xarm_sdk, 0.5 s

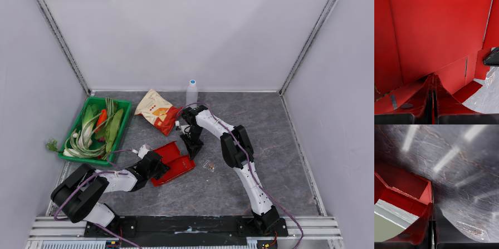R 308 -21 21, -35 28 -89, 43 -80 -42, 2. L 255 89 17, 64 -33 -70, 37 -67 65, 0. Camera -160 16 981, 56 -2 -83, 0 -100 2
right.set_servo_cartesian([308.2, -21.4, 20.5, -154.9, 9.3, 32.8])
right.set_gripper_position(16)
left.set_servo_cartesian([254.8, 88.6, 16.5, 137.0, -17.9, 44.8])
left.set_gripper_position(0)

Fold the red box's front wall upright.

right.set_servo_cartesian([306.2, -23.3, 22.3, -155.0, 9.9, 32.9])
right.set_gripper_position(58)
left.set_servo_cartesian([249.6, 93.4, 8.9, 139.2, -17.9, 44.0])
